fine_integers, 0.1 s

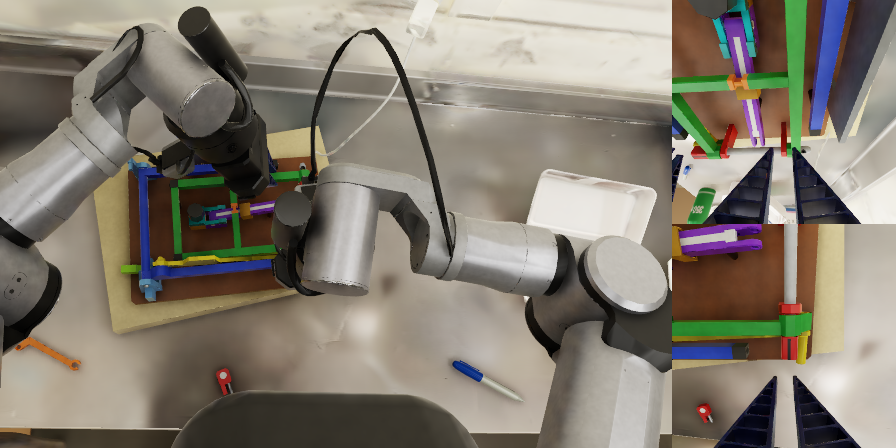R 328 -67 95, 12 2 -99, 18 -98 0, 18. L 473 6 123, 4 -33 -94, 99 12 0, 21. Camera 142 10 878, 32 -13 -94, 1 -99 14
32785,-6746,9459,-31135,-2752,-1874,1792,47287,554,12349,19075,21432,-3328,2053

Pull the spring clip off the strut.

30305,-4590,8783,-31122,-3413,-1571,1757,45365,3514,12757,19616,21084,-3145,2068
